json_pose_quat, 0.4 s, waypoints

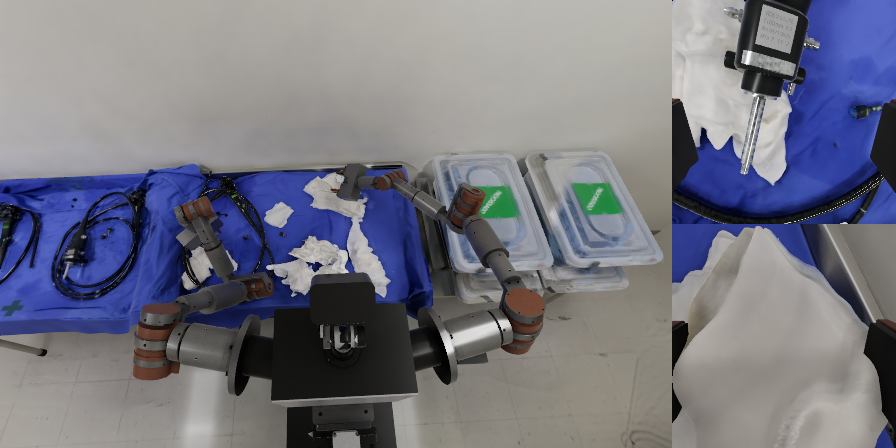R 714 -28 102, 51 57 -64, 86 -33 40, 68. L 452 465 144, 24 3 -97, 66 -74 14, 72. Camera -174 22 1321, 49 -3 -87, -5 -100 0
{"right": {"position": [0.714, -0.028, 0.102], "rotation": [0.061, -0.699, -0.576, -0.418], "gripper": 0.068}, "left": {"position": [0.452, 0.465, 0.144], "rotation": [0.027, 0.926, 0.358, 0.119], "gripper": 0.072}}

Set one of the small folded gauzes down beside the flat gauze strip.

{"right": {"position": [0.618, 0.043, 0.055], "rotation": [0.067, -0.825, -0.472, -0.304], "gripper": 0.066}, "left": {"position": [0.451, 0.463, 0.143], "rotation": [0.027, 0.926, 0.358, 0.118]}}
